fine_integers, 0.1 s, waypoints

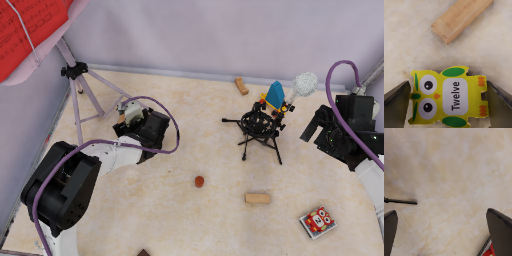R 408 -332 186, 57 -31 -76, -48 -88 0, 85. L 465 259 32, 62 65 -45, 70 -71 -6, 70. Camera 69 0 797, 49 5 -87, 11 -99 0
40793,-33210,18594,27138,-6955,9989,8519,46496,25946,3244,-21898,-8484,-13107,6999

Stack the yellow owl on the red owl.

40858,-33170,18650,27077,-6897,10044,8600,42874,19137,7608,-23078,-6690,-14387,5500
